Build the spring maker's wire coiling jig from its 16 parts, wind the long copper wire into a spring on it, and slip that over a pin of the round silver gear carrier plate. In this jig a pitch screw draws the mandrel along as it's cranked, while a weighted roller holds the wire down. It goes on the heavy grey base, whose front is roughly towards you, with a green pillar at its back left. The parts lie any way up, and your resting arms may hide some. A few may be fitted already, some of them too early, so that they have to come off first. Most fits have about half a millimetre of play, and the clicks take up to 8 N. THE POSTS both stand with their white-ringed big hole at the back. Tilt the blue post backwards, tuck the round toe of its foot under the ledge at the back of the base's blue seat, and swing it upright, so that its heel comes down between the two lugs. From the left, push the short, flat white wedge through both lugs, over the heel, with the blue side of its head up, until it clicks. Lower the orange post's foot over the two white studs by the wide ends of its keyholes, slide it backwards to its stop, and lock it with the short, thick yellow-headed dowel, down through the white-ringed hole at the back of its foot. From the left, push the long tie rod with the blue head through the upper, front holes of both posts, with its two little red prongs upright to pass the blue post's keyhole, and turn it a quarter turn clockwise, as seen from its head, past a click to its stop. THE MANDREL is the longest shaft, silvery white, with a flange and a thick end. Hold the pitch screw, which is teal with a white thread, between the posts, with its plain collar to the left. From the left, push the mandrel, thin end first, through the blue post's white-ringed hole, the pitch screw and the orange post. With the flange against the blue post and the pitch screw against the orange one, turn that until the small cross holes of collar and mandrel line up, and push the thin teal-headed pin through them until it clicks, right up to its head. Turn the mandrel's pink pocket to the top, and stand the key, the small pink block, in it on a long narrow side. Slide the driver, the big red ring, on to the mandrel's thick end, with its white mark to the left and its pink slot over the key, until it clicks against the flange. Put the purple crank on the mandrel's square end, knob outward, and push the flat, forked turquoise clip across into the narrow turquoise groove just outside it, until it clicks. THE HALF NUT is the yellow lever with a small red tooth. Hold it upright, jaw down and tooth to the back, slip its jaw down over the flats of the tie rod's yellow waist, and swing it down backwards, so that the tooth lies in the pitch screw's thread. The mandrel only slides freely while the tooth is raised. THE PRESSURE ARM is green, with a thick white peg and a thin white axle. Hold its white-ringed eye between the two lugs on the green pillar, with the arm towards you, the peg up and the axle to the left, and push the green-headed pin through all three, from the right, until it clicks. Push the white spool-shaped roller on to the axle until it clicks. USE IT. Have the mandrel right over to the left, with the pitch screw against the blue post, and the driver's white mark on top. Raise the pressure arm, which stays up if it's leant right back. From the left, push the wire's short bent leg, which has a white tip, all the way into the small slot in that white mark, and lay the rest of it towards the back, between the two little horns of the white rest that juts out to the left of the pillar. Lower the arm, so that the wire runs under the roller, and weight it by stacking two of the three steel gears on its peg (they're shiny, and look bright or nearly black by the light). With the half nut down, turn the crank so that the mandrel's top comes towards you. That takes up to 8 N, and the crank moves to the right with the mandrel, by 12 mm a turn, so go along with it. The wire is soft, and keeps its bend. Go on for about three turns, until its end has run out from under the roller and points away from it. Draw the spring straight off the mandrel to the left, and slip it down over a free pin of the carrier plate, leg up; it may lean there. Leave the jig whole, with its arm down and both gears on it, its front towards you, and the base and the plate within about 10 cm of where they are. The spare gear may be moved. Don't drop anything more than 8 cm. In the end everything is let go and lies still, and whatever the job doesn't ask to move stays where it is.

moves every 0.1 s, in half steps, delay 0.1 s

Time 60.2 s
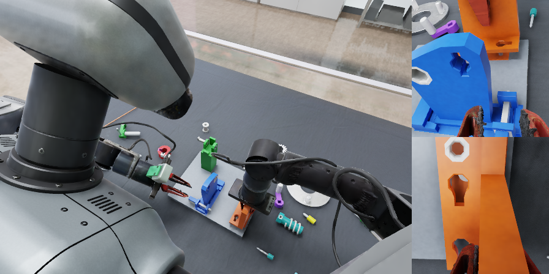C549 R532658322500600499587500451014 L492650334590536476467522408020

R506498500
R506498500
R504498500
R504498500
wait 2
R506502502
R508504500
R504512502
R496518502502500502490
R494520500
R492522494
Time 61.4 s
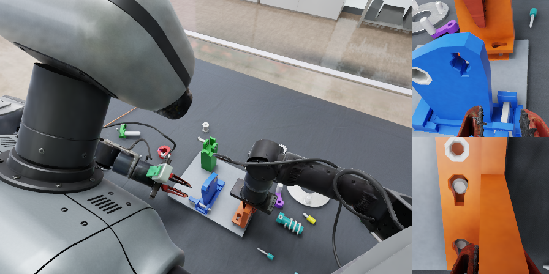C549 R534659324501600501587499451014 L492650334590536476467522408020

R494516496
R494514496
R494514496
R494514496
R494514496
R494514496
R494514496
R494514496
R500500498498502500490
R506486498
R498486496
R492486498
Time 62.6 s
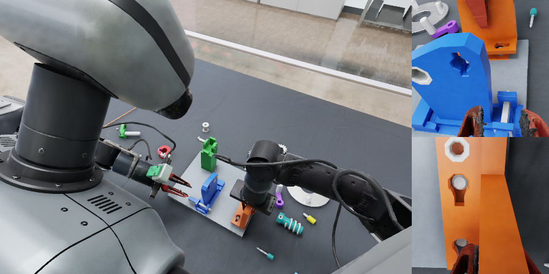C549 R534659323500600500587499451014 L492650334590536476467522408020

R492494498
R494496500
R496498502
R496498502
